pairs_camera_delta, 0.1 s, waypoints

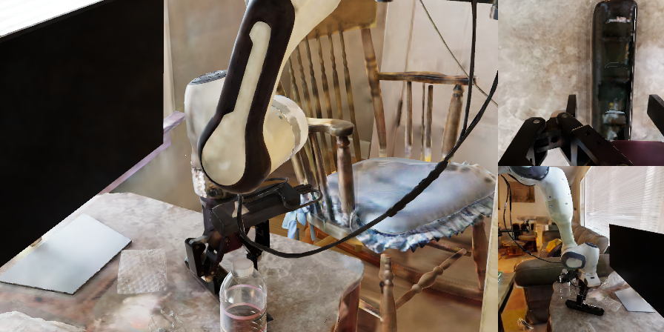R -26 189 1014, 9 92 39, -84 28 -47, 73. Camera 702, 0 -87 -49

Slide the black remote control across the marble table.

position x=-3 y=+20 z=+5 rotation rx=-0.7 ry=-0.4 rz=+0.3 grip=-1
